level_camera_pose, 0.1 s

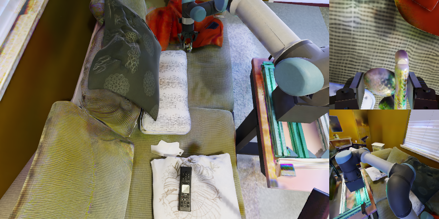R 149 1072 1023, 5 95 -31, 99 -1 15, 38. Camera 1154, 0 89 45, 100 0 0
R537768506505595469599499515038

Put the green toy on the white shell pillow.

R538766507506595469599499515000
